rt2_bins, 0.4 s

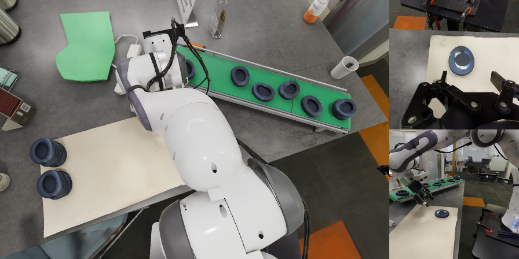R 511 187 97, -62 -23 -75, -34 94 0, 88. Camera 291 202 818, 32 -9 -94, -1 -100 9

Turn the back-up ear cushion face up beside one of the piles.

0 128 128 128 128 128 128 0
